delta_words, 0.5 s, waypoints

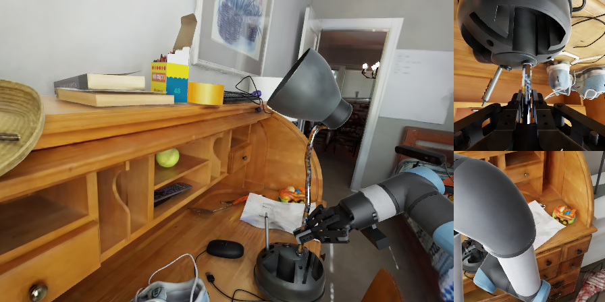R 207 314 497, -86 52 -3, 4 0 -100, 11. Camera 645, 2 26 97, 100 -10 0

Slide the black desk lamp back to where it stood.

R right 20 up 6 away 39 ccw 23 tipleft 1 close 11
